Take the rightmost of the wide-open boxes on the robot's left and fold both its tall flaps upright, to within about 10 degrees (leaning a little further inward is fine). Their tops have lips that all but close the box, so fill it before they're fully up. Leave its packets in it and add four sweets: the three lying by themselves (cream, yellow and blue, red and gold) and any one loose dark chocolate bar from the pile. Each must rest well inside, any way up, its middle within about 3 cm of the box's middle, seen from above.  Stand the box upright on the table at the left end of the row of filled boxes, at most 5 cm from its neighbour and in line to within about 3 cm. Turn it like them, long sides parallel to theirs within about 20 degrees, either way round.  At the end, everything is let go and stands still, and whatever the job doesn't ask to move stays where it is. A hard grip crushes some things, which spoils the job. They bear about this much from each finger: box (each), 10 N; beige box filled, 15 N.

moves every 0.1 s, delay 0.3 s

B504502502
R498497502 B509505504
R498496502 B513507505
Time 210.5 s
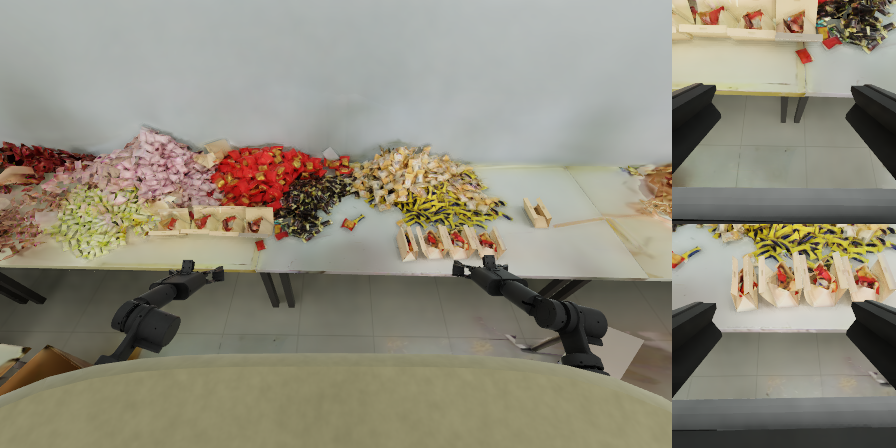C550 R605692374501567575600499500079e606636239 L401697370501570572600498500079e395636237 E500550

R498496502 B516509505
R498497502 B517510506
R499497502 B517510506
R499497501 B517510506
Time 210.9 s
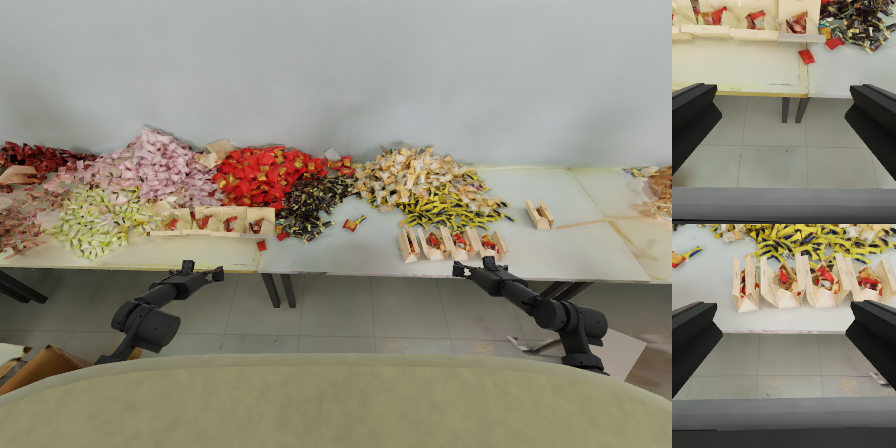C550 R604692374501567574600499500079e606636239 L401697370501570572600498500079e395636237 E500550

R499498501 B517510506
B517509505
B517509505
B517509505
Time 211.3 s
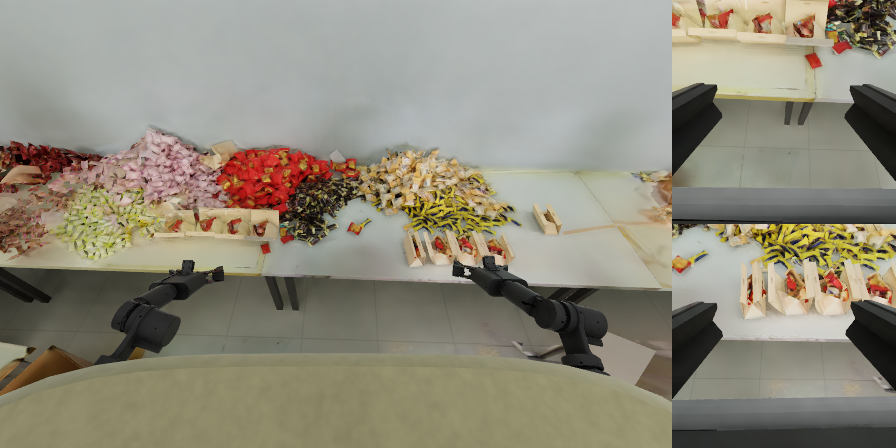C551 R601693372501567575600499500079e603637236 L398698367501570572600498500079e392637234 E500550

B517510506
B517510506
B517510506
B517510506
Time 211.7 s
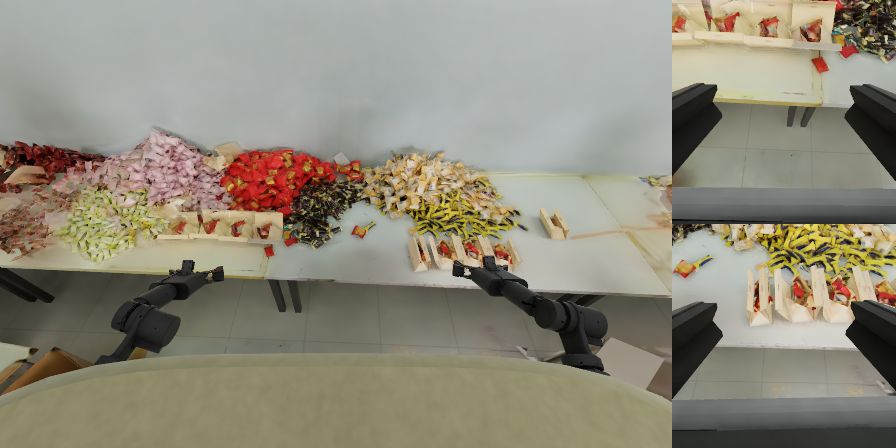C551 R601696370502567575600499499079e601640235 L398701368502570572600498499079e390640236 E500550

B517510505
B517510505
B517509506
B517509506
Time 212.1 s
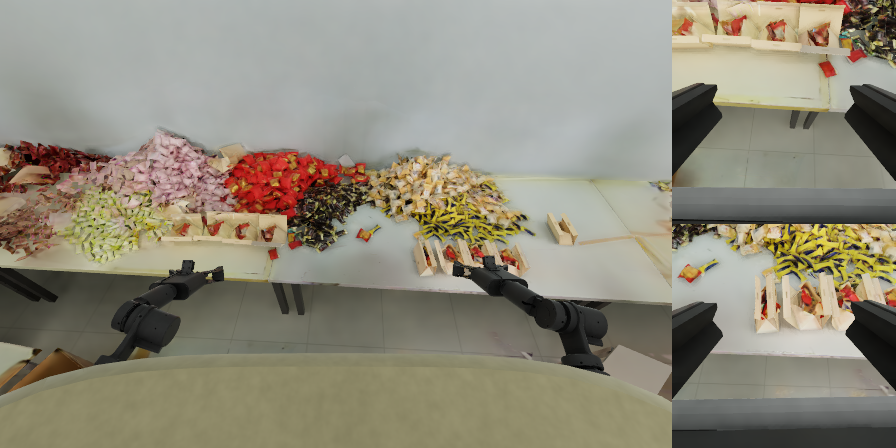C551 R607692372501567575600499499079e607636237 L403697370502570572600498499079e396636237 E500550

B517509506
B517510506
B517510505
B517510505
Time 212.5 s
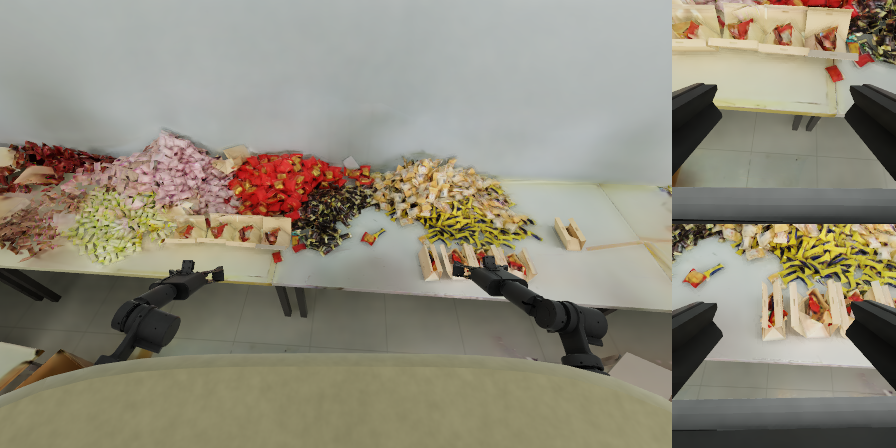C550 R605692367501567575600499499079e605636232 L401698365502570572600498499079e394636232 E500550

B517510506
B517510506
B517510506
B517509506
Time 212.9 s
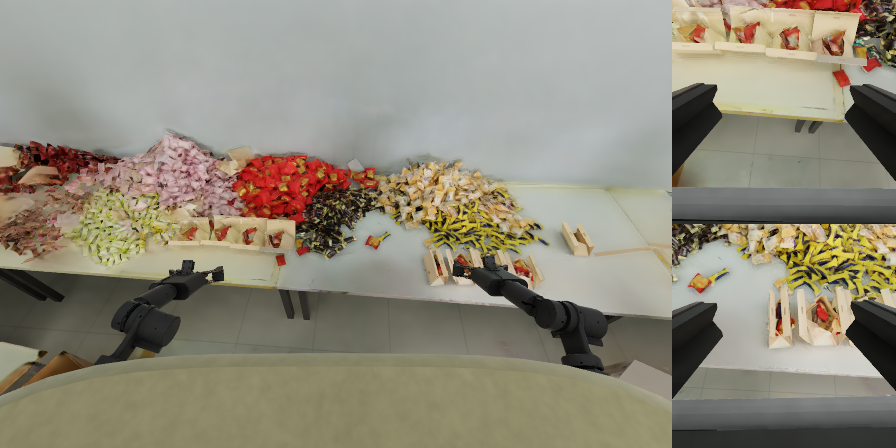C551 R603694371501567575600499500079e604638236 L399699368502570572600498500079e393638235 E500550

B517509506
B517509505
B517510505
B517510506
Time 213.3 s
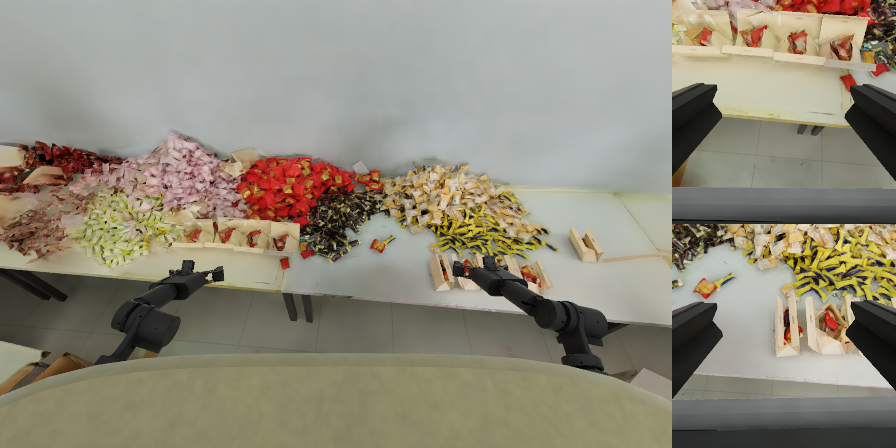C551 R603693372501567575600499499079e603637236 L399698369502570572600498499079e393637236 E500550

B517510506
B517510506
B517509506
B517509505
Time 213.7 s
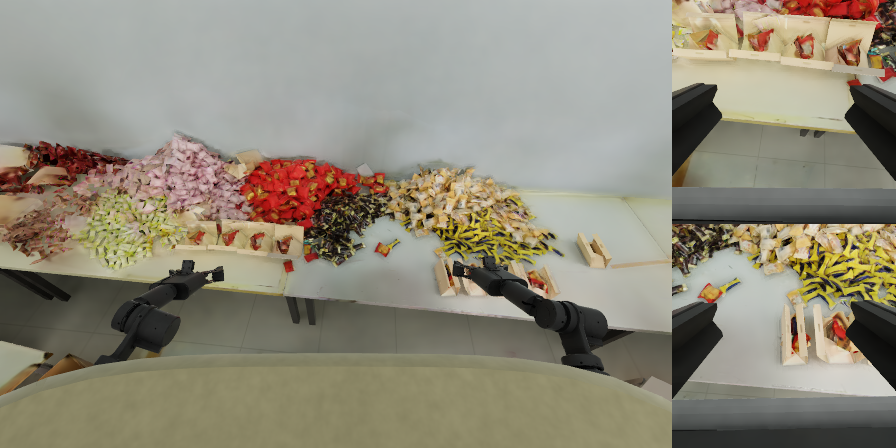C551 R603695370501567575600499500079e604639234 L400700366502570572600498500079e394639233 E500550

B517509505
B517510506
B517510506
B517510506
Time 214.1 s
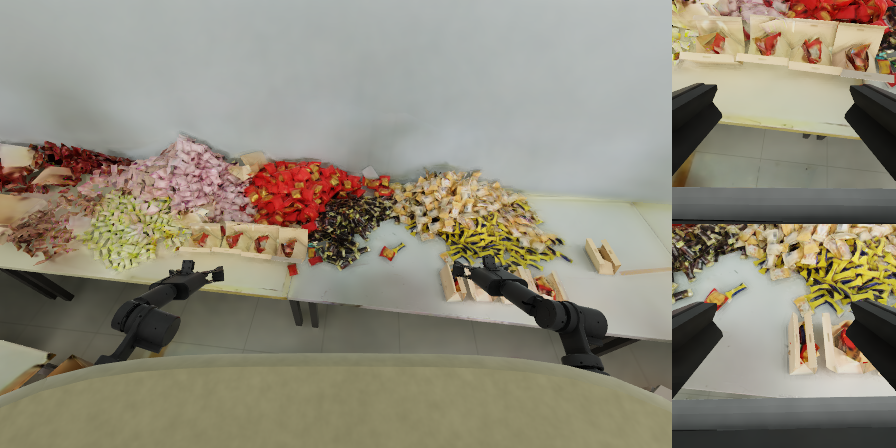C551 R608695371501567575600499499079e608639235 L404700368502570572600498499079e397639235 E500550

B517510506
B517509505
B517509505
B517509505
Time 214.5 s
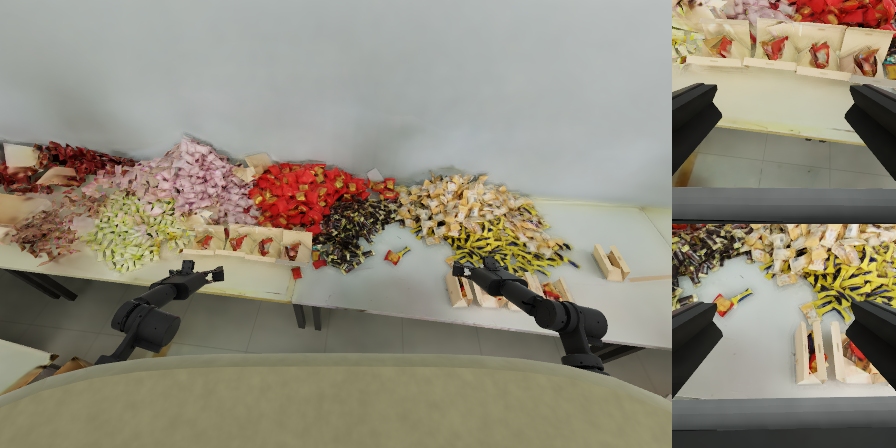C551 R606693372501567575600499499079e606637237 L402699370502570572600498499079e395637237 E500550

B517510506
B517510506
B517510506
B517510506
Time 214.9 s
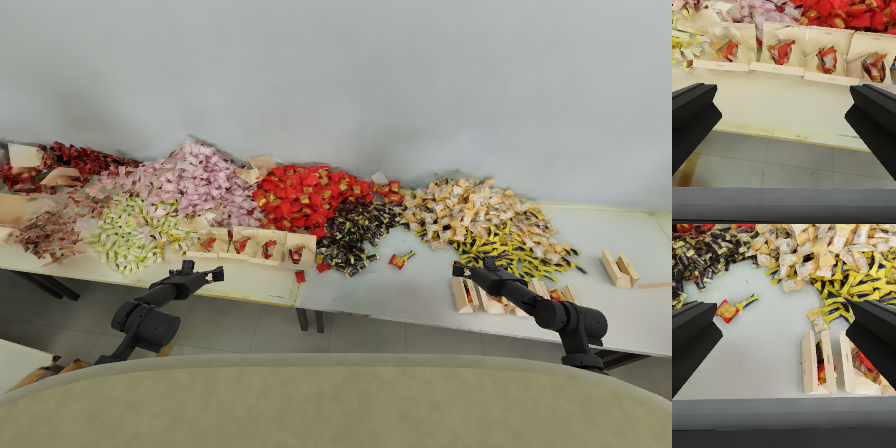C551 R610696368501567575600499500079e611640233 L406701365501570572600498500079e400640232 E500550

B517509506
B517509505
B517509505
B517510505
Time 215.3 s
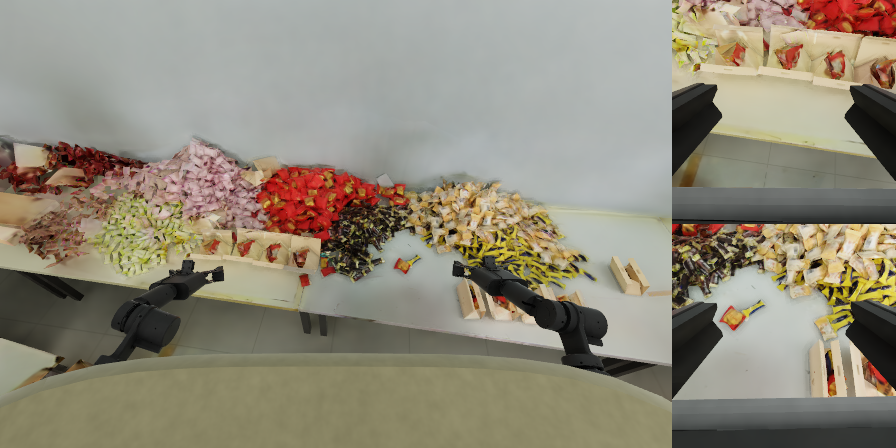C550 R601693368501567575600499499079e602637233 L398699365502570572600498500079e391637232 E500550

B517510506
B517510506
B517510506
B517509506
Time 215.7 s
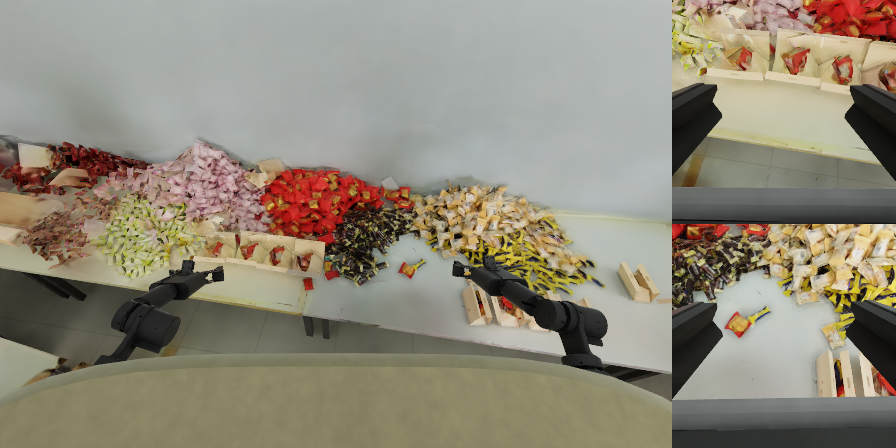C551 R600696370501567575600499500079e601640235 L397702367502570572600498500079e391640234 E500550

B517509506
B517509506
B517510505
B517510505
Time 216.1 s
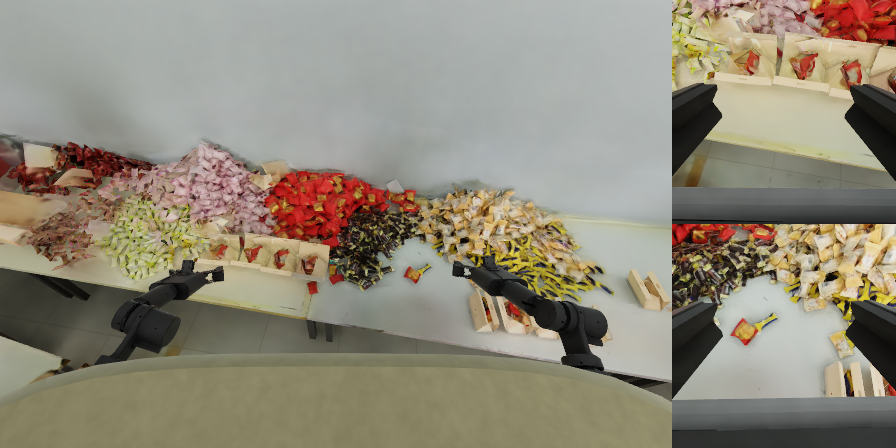C551 R604693373500567575600499500079e606637237 L401698368501570572600498500079e395637235 E500550

B517510505
B517510506
B517509506
B517509506
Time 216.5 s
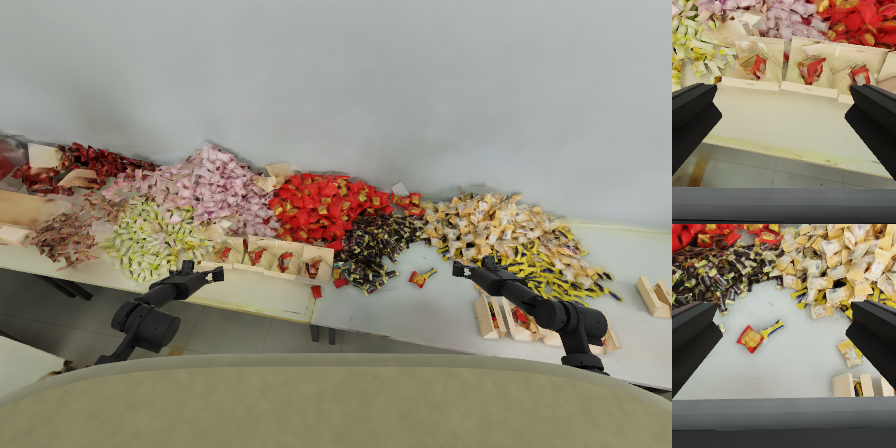C550 R607694377501567575600499499079e608638242 L404699374502570572600498499079e397638241 E500550

B517509506
B517509506
B517510505
B517510505
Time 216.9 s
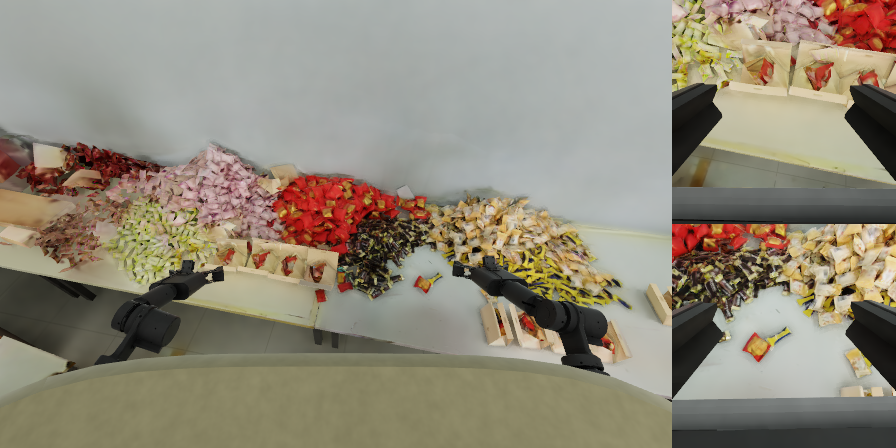C551 R607696369500567575600499501079e609640233 L403701363501570572600498501079e398640230 E500550

B517510505
B517510506
B517509506
B517509506
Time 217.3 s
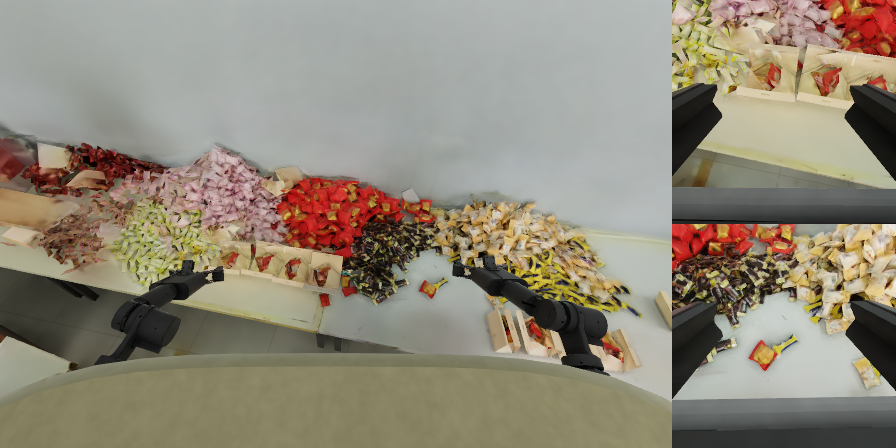C550 R606694373501567575600499500079e607638237 L403699369502570572600498500079e396638236 E500550

B517509506
B518509506
B518510505
B518510505
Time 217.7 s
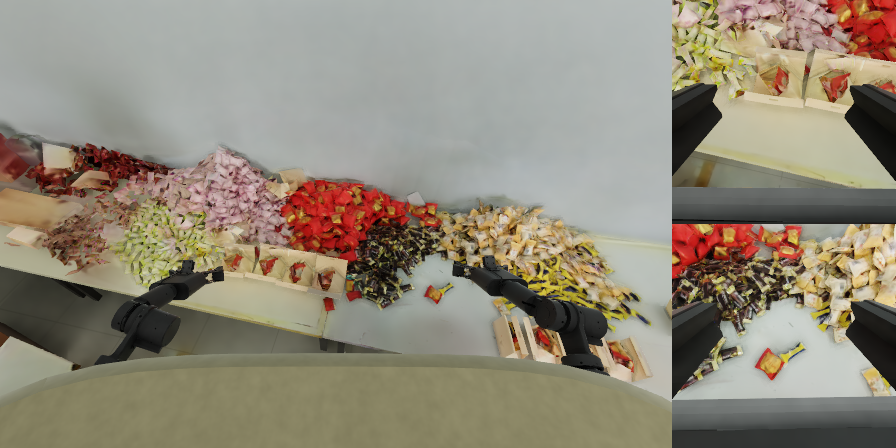C551 R603691373500567575600499501079e606635237 L400696367501570572600498501079e395635234 E500550

B517510505
B517510506
B517509506
B517509506
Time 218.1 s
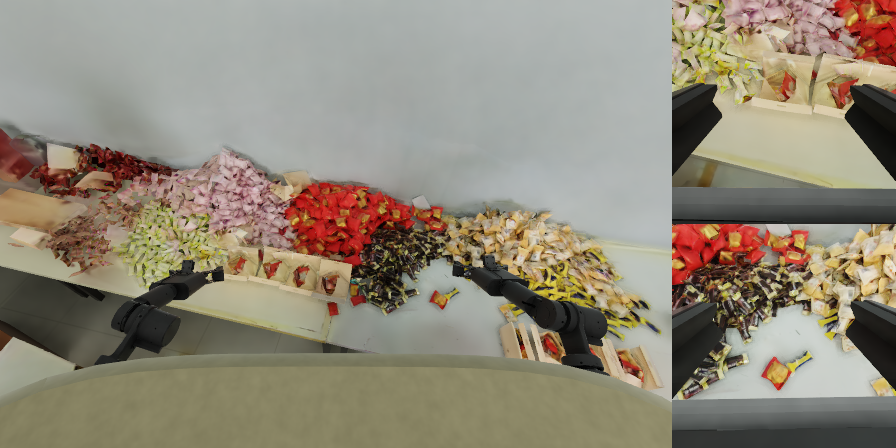C550 R601693371501567575600499499079e602637236 L398698369502570572600498499079e391637236 E500550

B517509506
B517509506
B517510506
B517510506
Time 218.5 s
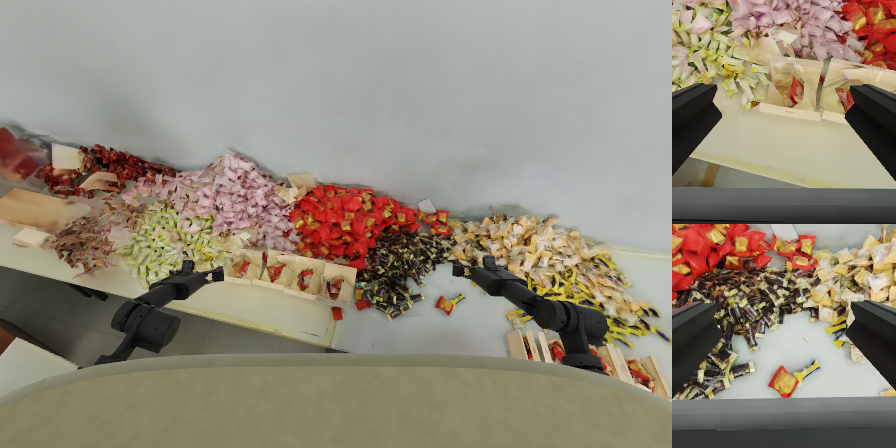C551 R604695371502567575600499499079e604639236 L401700369502570572600498499079e393639237 E500550

B517510505
B517509505
B517509505
B517509506
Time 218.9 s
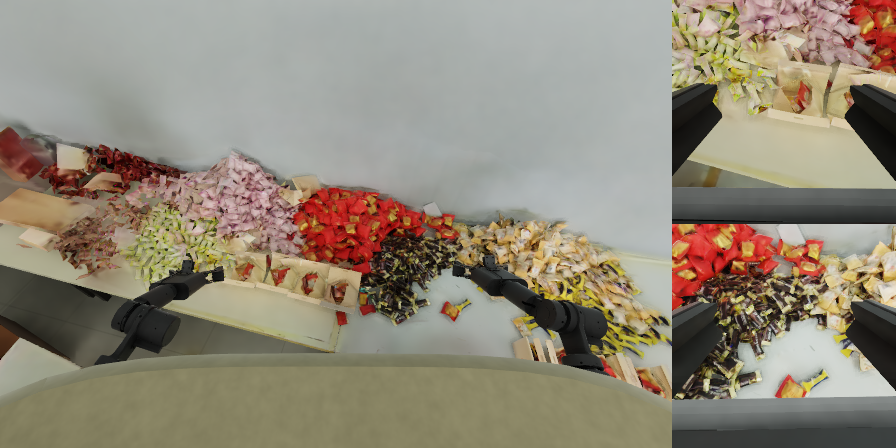C550 R607692379501567575600499500079e608636244 L403697375501570572600498500079e397636242 E500550

B517509506
B517510506
B517510506
B517510506
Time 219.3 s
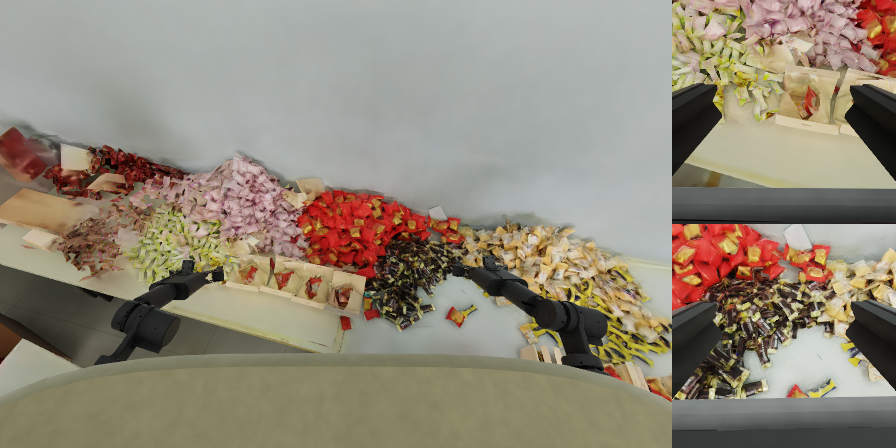C550 R604690376501567575600499500079e605634241 L401695373502570572600498500079e395634240 E500550

B517509505
B517509505
B517509505
B517509506
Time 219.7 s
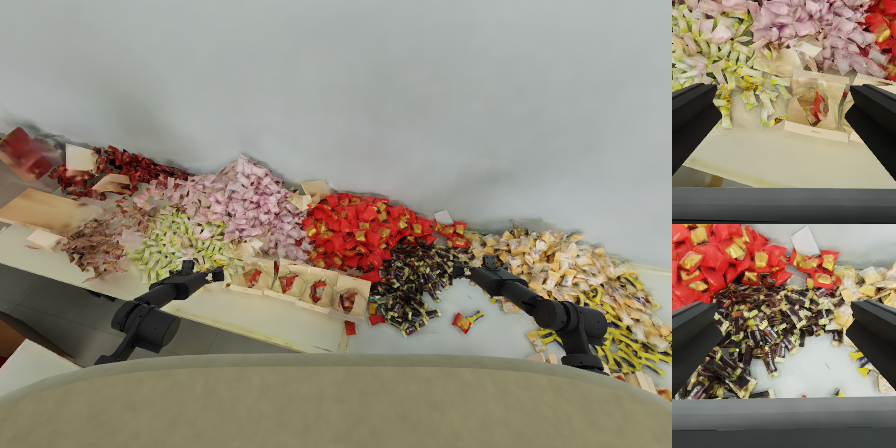C551 R602693373501567575600499500079e603637238 L399699370502570572600498500079e392637237 E500550

B518510506
B518510506
B518510506
B517509506
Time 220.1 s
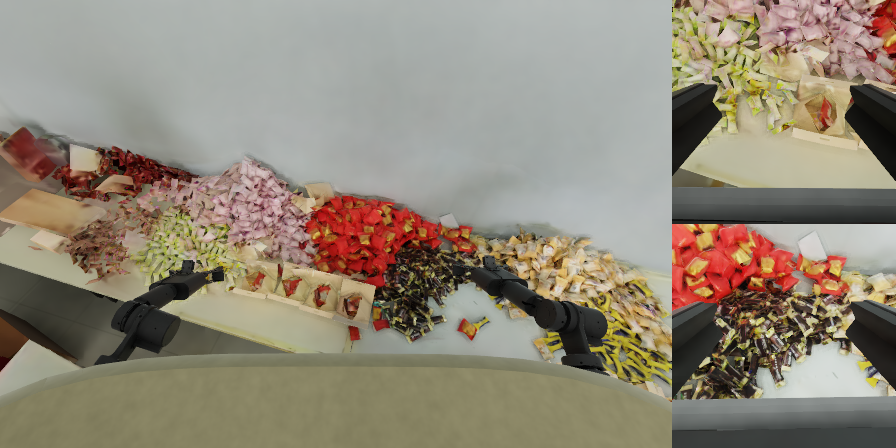C550 R605694371502567575600499499079e605637235 L402699369502570572600498499079e394637237 E500550

B517509505
B517509505
B517509505
B517509506
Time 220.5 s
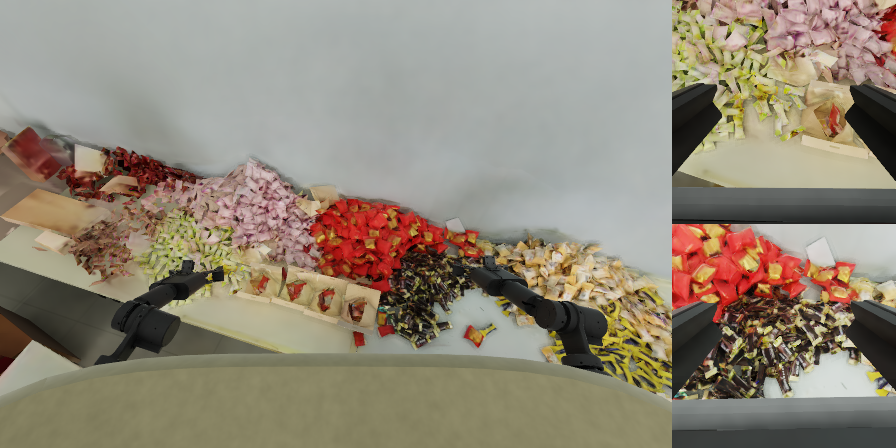C551 R606693368500567575600499500079e608637233 L403699363501570572600498500079e397637230 E500550

B517509506
B517510506
B517510506
B517510506
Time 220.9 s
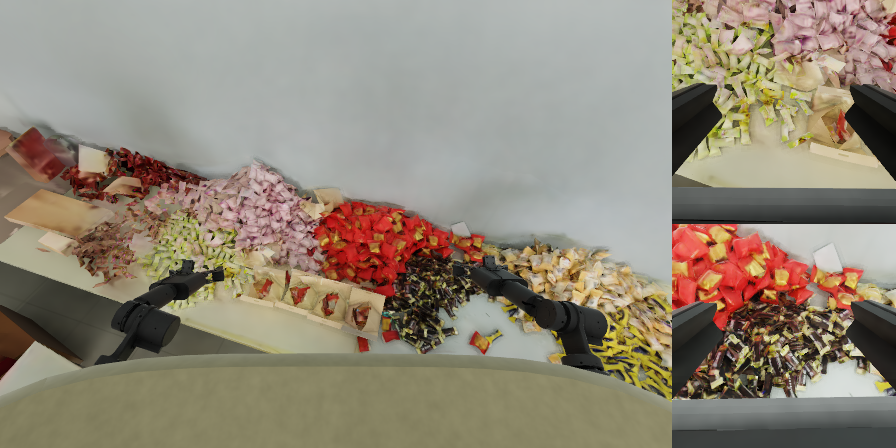C551 R604694366501567575600499499079e604638231 L400699364502570572600498499079e393638231 E500550

B517509506
B517509505
B517509505
B517509505
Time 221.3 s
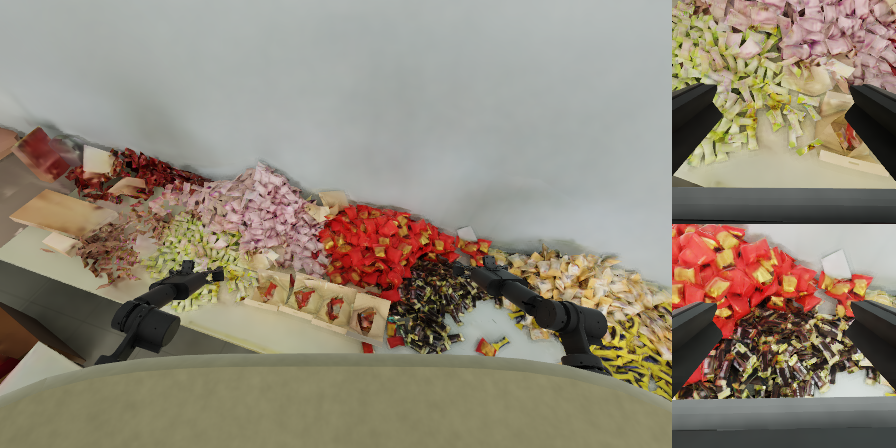C551 R604693370501567575600499499079e605637234 L401699367502570572600498499079e394637234 E500550

B517509506
B517509506
B517510506
B513507504
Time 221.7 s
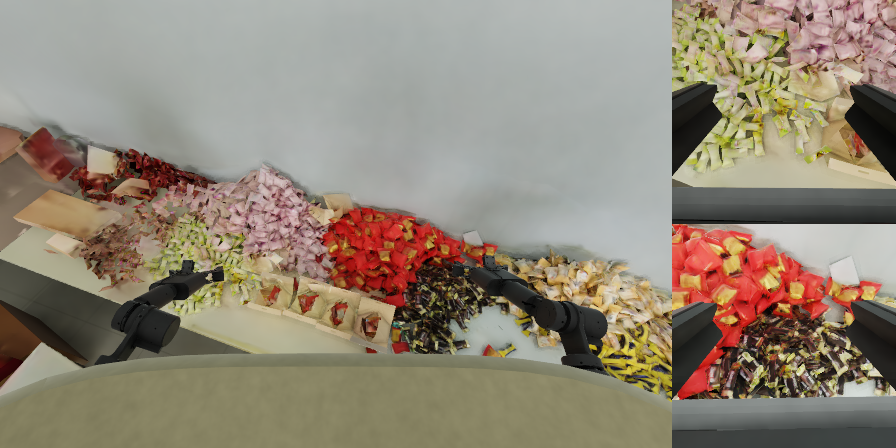C551 R602691371502567575600499499079e602635236 L399696369502570572600498499079e391635236 E500550

B509505502
B505502501
hold
hold
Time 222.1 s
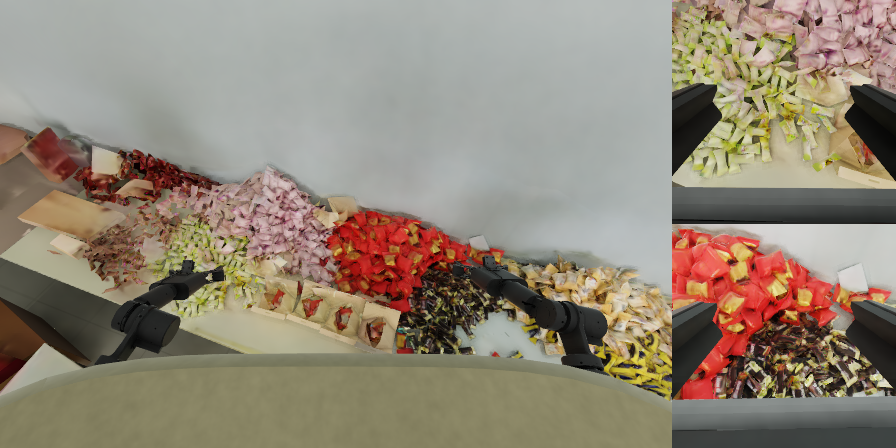C550 R604692374501567575600499500079e605636238 L400697370502570572600498500079e394636237 E500550

hold
R498498499500498500500 L505498498500502500500
R496497497499496499500 L510497495500503500500
R493496496498493499492 L522495489501507500491
R490495495498491499492 L531494485501511500491
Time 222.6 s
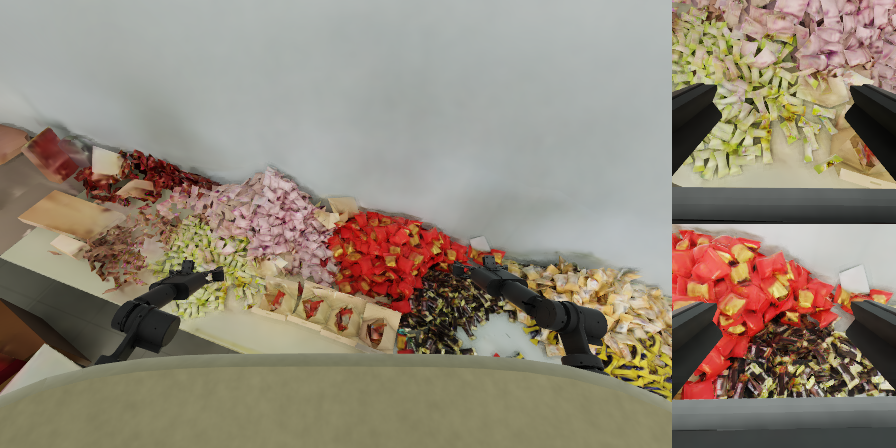C551 R604695370501567575600499500079e606639235 L401700367502570572600498499079e394639234 E500550

R489493493498489498487 L539493481500513499485
R487492491497488498493 L545491477500515499492
R484490490496485497488 L547491476501516500489
R481489489496482497491 L548491476501516500492
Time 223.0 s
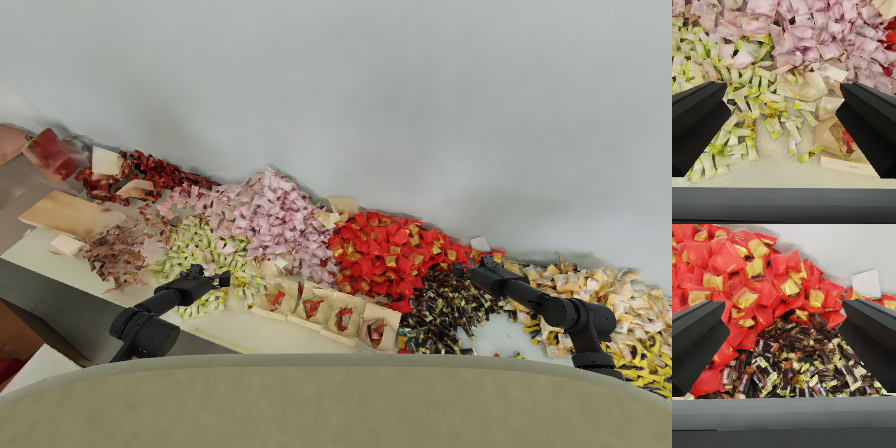C551 R601693368493568573599498511070e613637235 L412697363511569572599498487068e391638230 E500550

R481488489496482497485 L549491476501516499487
R482489489496482497492 L548491476501516499493
R481489488496482497486 L548491475501517500488
R481488488496483497492 L548491476501517500493e484497511
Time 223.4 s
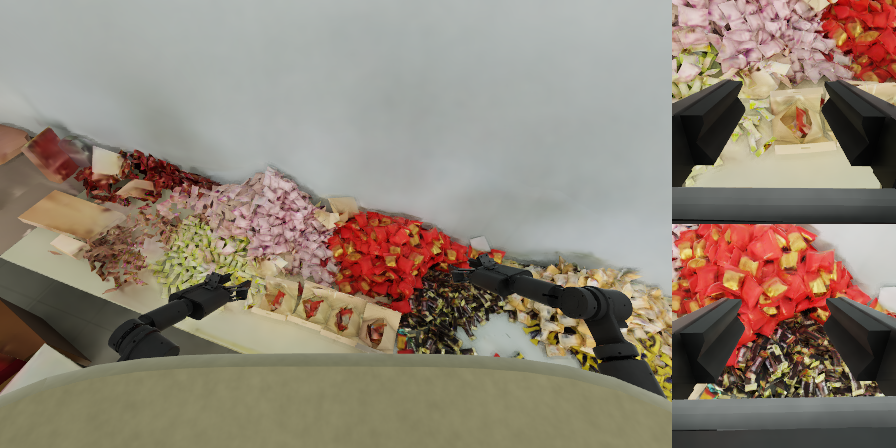C551 R593689364480573565594495535054e625634239 L433693353529568568593498463052e385637227 E500550

R481488489496482497486 L548491477501516500487e486497515
R481488489496482497492 L548490477501516500493
R481488489495482498486 L547490477501516500487
R481488488495482498492 L547490476501516499493
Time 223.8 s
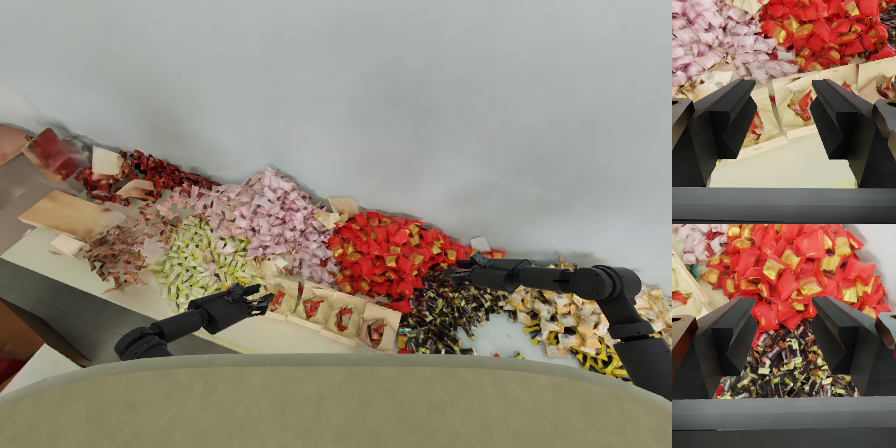C551 R584684359466578553580494559036e634629247 L454690342545567559581498441037e379636229 E500550

R481487489496482497486 L547490477501516499487
R481488489496482497492 L547490477501516500493
R483488492497485498490 L548490476501516500489
R485489492497487498500 L547490477501516500495
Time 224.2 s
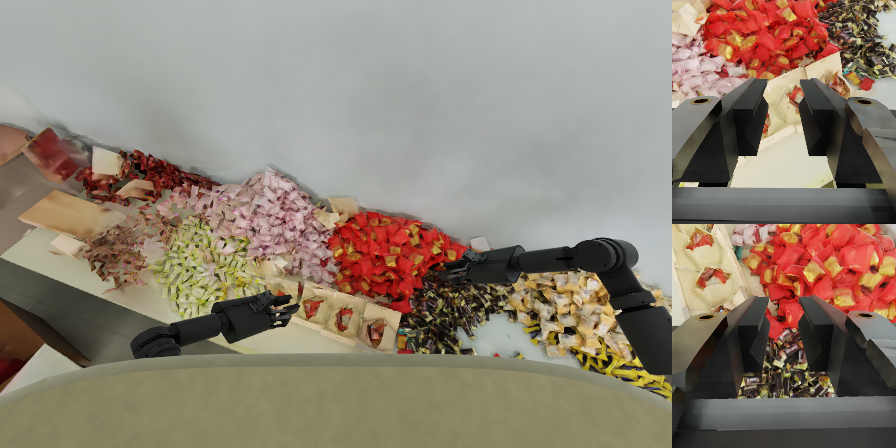C551 R576679353457582537560496580019e638624258 L475686331559565548564498423021e378636237 E500550

R488491493498489498500 L541490481501514499494
R490492495498490498500 L535491484500512499500
R492495496498493499495 L524494488500508500494
R494496497499495500495 L515495494501505500500e517504497
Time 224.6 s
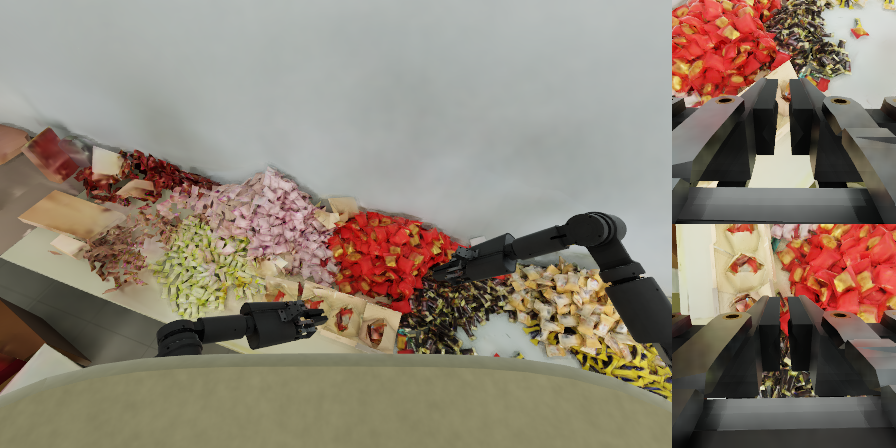C551 R569675349454586522541498591005e637620268 L494683321568565533544499410007e381636247 E500550

R497498499 L507498497e513504492
R499498500 L502499499
hold
hold
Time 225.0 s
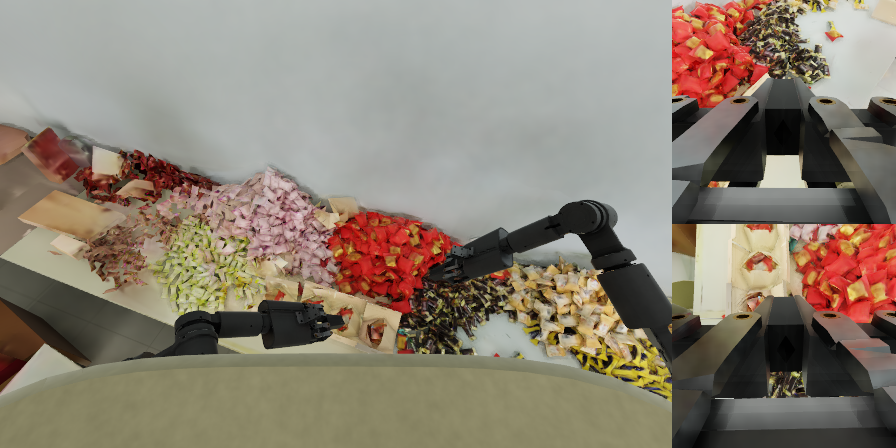C551 R566674347453587516532500595000e635618272 L504680317572564526533501406000e386637252 E500550

R500507500e500506500 L500507499e500507500
R500514500e500513500 L500514499e500514500
R500518500e499517500 L500518500e501516499
R500517500e499517500 L500517501e501516500
R500517500e500518500 L500518500e500517500
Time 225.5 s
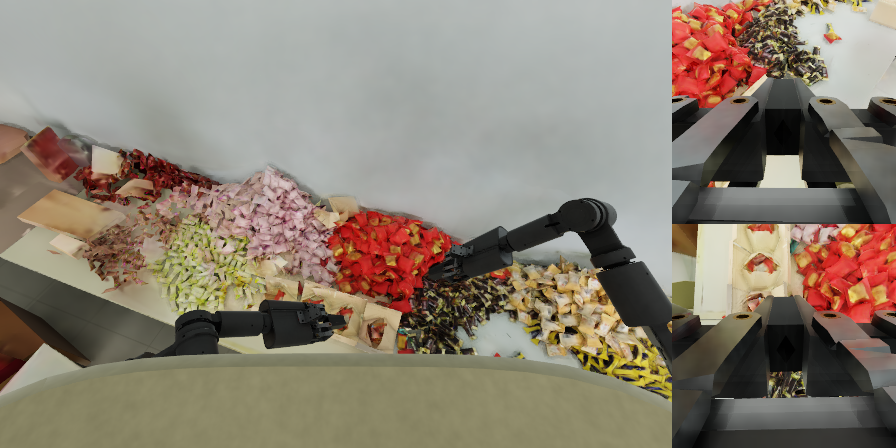C551 R566674347453587515531500595000e635619273 L504680317572564526533500406000e387638252 E500550

R500517500e500518500 L500518500e500518500
R501518500e500517500 L500517500e500518500
R501518500e500517500 L500517500e500517500
R500517500e500517500 L500518500e500517500
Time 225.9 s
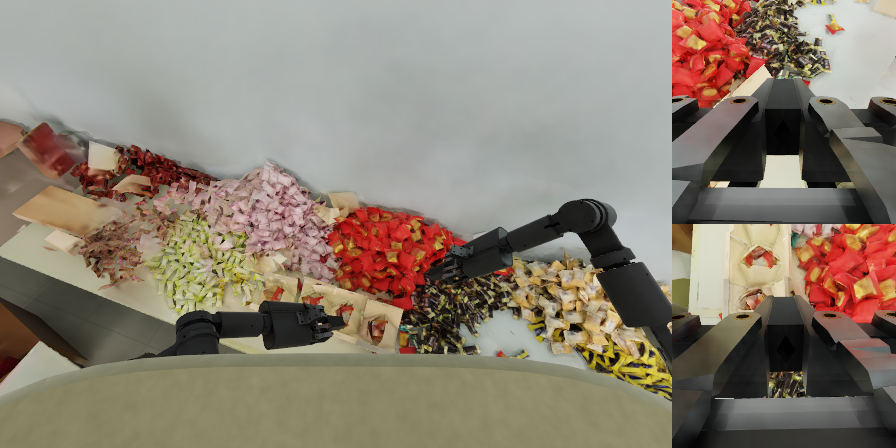C551 R570673346453587515530500595000e639618272 L508680315572564526534500406000e391636248 E500550

R500517500e500518500 L500518500e500518500
R500518500e500518500 L500518500e500518500
R500518500e500518500 L500518500e500518500
R500518500e500517500 L500517500e500518500
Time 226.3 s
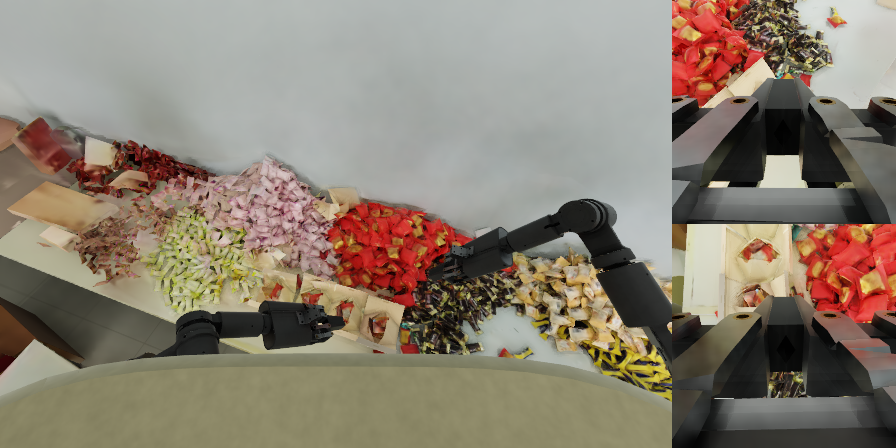C550 R566674348453587515531500595000e635619273 L504681317572565526533500406000e387637252 E500550

R500518500e500517500 L500517500e500518500
R500517500e500518500 L500518500e500517500
R500518500e500518500 L500518500e500518500
R500518500e500518500 L500518500e500518500
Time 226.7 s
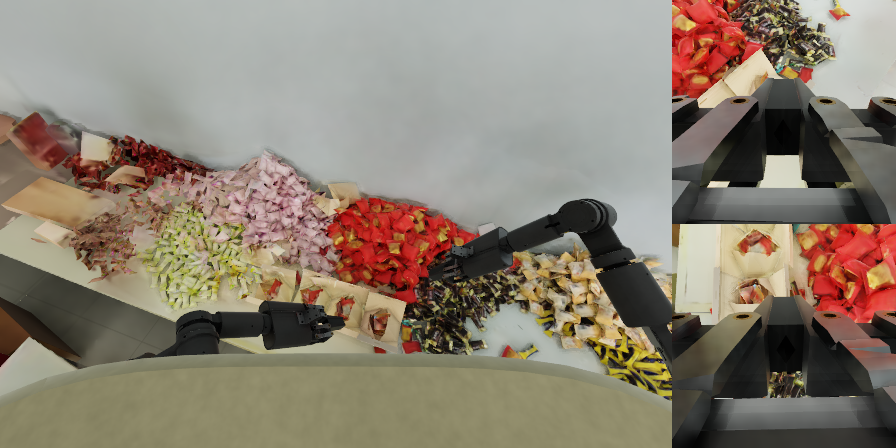C551 R564672347453587515531500595000e633617273 L502679316572564526534500406000e385635250 E500550

R500518500e500517500 L500518500e500517500
R500517500e500517500 L500517500e500517500
R500517500e500518500 L500517500e500518500
R500518500e500518500 L500518500e500518500
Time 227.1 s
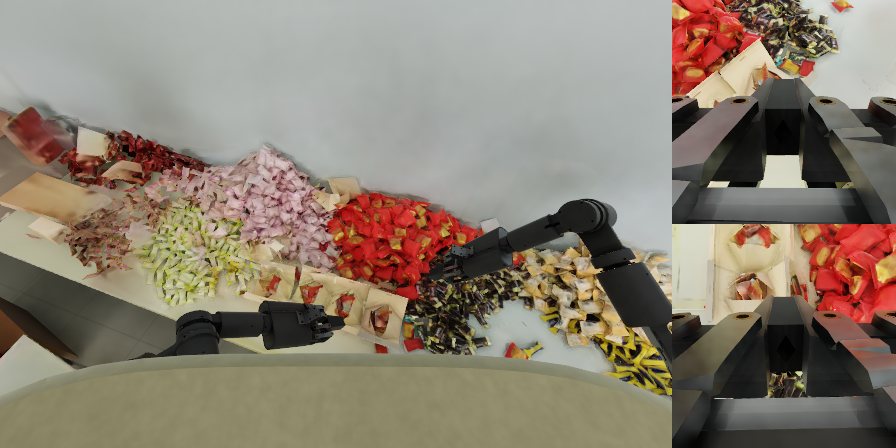C550 R567672351453587515531500595000e636617277 L505679321572564526534500406000e388635255 E500550

R500518500e500518500 L500518500e500518500
R500518500e500517500 L500517500e500517500
R501518500e500517500 L500518500e500517500
R500517500e500518500 L500518500e500518500
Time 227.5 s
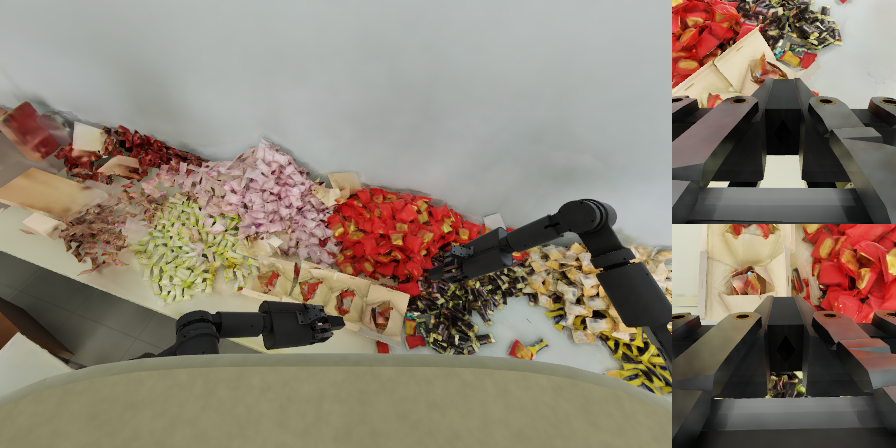C551 R563671344453587515531500595000e632616270 L501678314572564526534500406000e384634248 E500550

R500518500e500518500 L500518500e500518500
R500512500e500512500 L500512500e500512501
R500505500e500505500 L500505500e500505500
R500502500e501503500 L500502500e500503500
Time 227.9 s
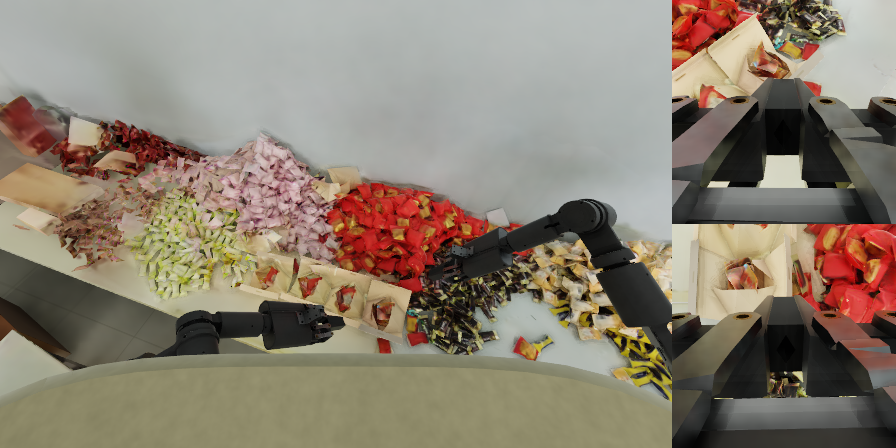C550 R568674349453587515532500595000e637618275 L506681319572564525533500406000e388637255 E500550

R500503500e501504500 L500503500e500504501
R501503500e501504501 L500503500e500505501
R501503500e501505501 L500503500e500506501
R500504500e500504501 L500503500e501505501
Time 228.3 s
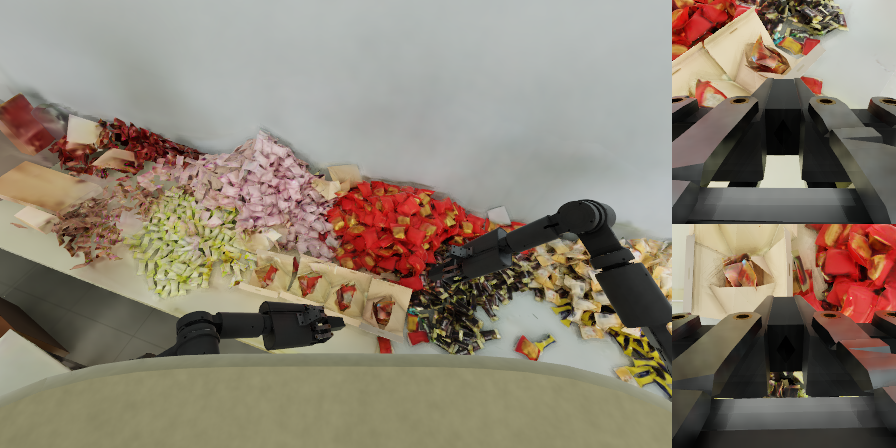C551 R566675347453587515532500595000e634619272 L504682316572565525533500406000e386637252 E500550

R500502500e500503501 L500502500e501504501
R500502500e501504501 L500503500e500504501
R500503500e501504501 L500503500e500505501
R500503500e501505501 L500503500e500506501
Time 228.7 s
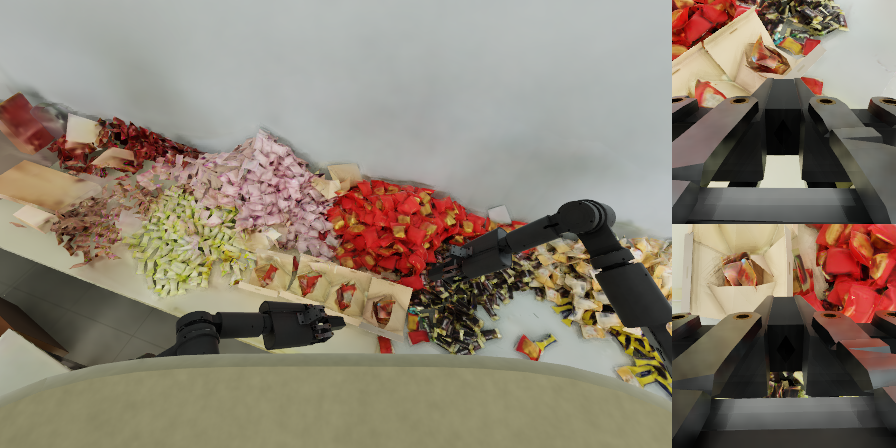C550 R562675348453587515531500595000e630619274 L500681318572564526534500406000e383638252 E500550

R500504500e501504500 L500504501e500505501
R500503500e501503500 L500503500e500504500
R500503500e501504501 L500503500e500505500
R500502500e501504501 L500503500e500505501
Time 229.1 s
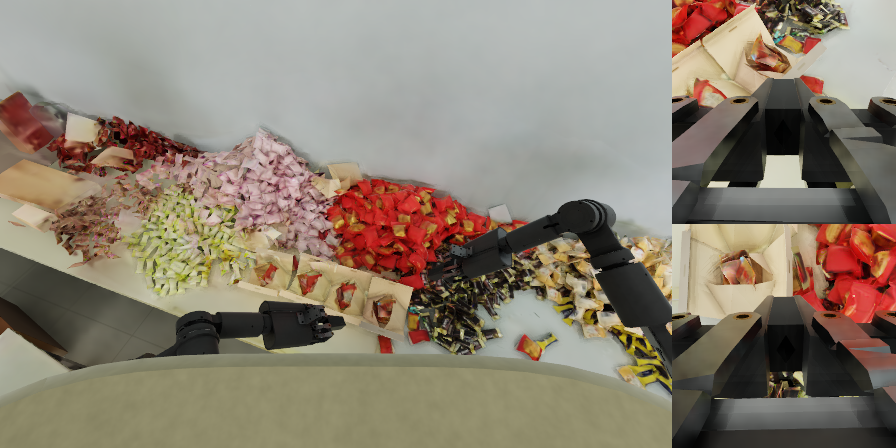C550 R562675349453587515531500595000e630619274 L500681318572564526534500406000e383638252 E500550

R500503500e500504500 L500503500e500504501
R500502500e500503500 L500503500e500503500
R500503500e501503500 L500503500e500504501
R501502500e501503500 Le500504501
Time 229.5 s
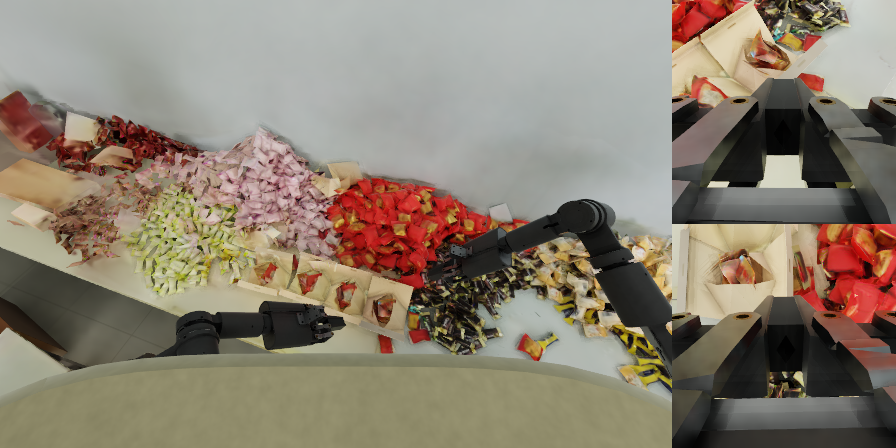C550 R561675349453587515531500595000e630619274 L500681318572564526534500406000e383638252 E500550

Re501503501 Le500504501
Re501502501 Le500504501
Re501502501 Le500504501
Re501502501 Le500504501
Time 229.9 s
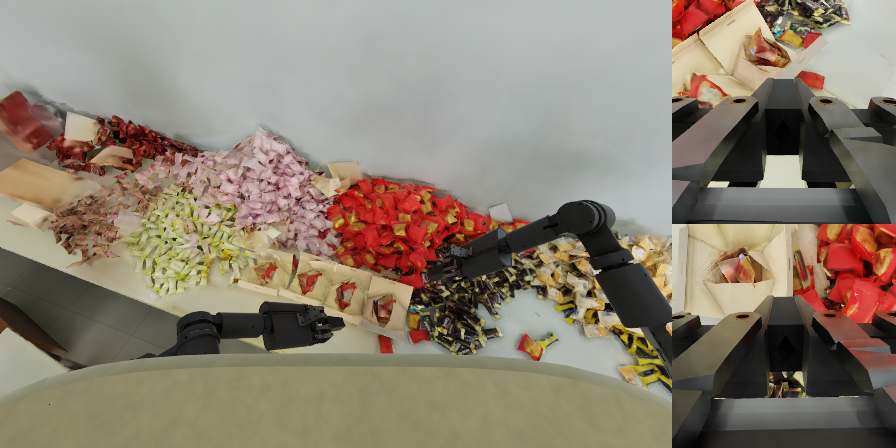C550 R562675349453587515531500595000e630619274 L500682318572565526534500406000e383638252 E500550

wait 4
R496505503 L505504499
R492509506 L510507497
R483519514500500499500 L519513494
R474527521500499498500 L528518492500501500500e533507486
R468532525499499498500 L534522491500502500500e539506484
R465535528 L539524489
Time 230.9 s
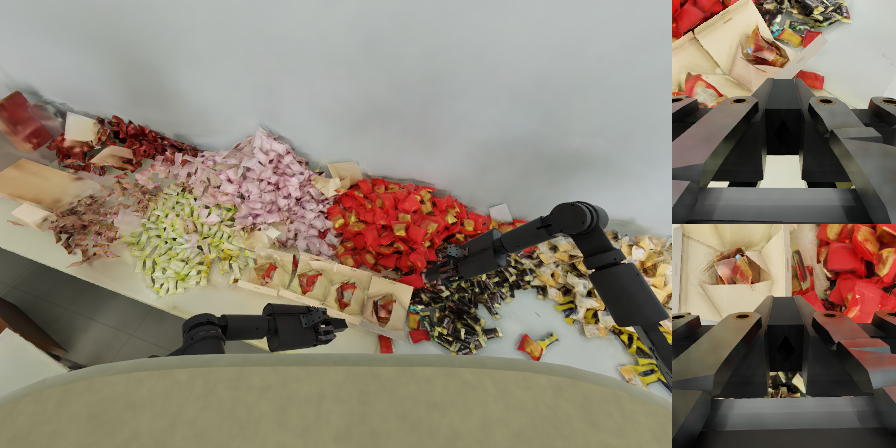C550 R559679351453587515531500595000e627620276 L502685317572565526534500406000e386638251 E500550

R473532520500500499500 L535524491499501499500
R480526513 L532524494
R486525509 L524522499500501500500e525498500
R489525506 L516519503
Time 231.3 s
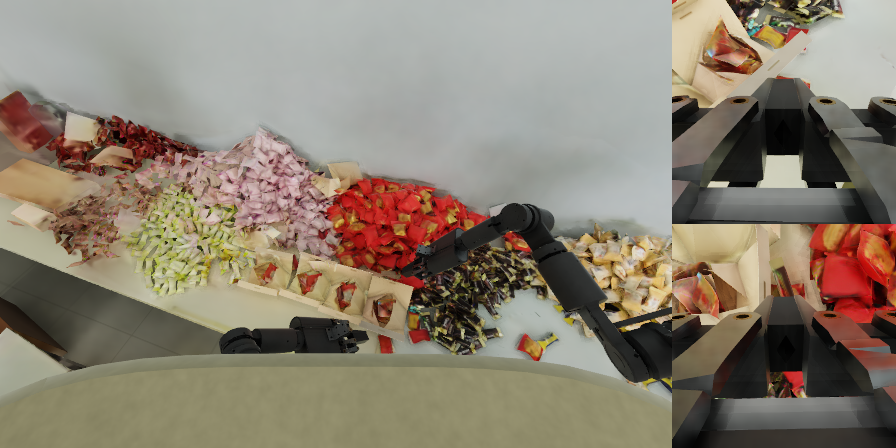C550 R547693361455588514530500595000e612621283 L517695313572565524532500405000e400640246 E500550

R492520503 L510514506
R494515502 L505512506
R496508497 L503507507
R497501493 L503501508
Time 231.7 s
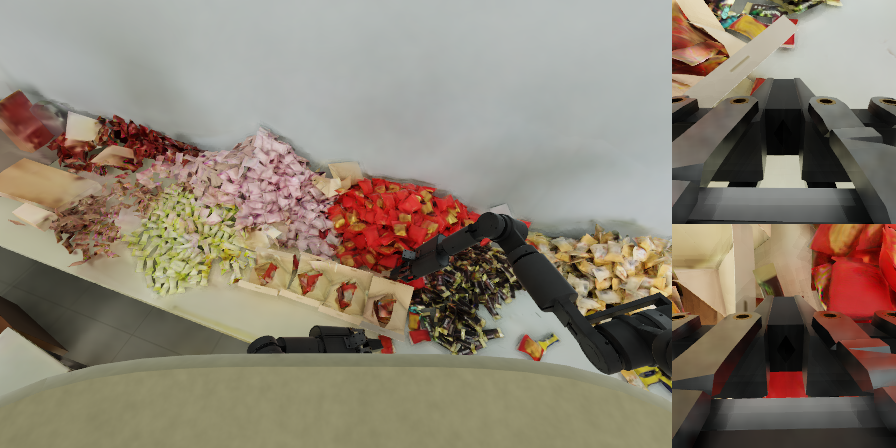C550 R541703364455588514530500595000e604621286 L526705312572565522530499405000e409639247 E500550

R498498490 L503496509
R497494489 L503493509
R497494489 L503493509
R497494489 L503493509
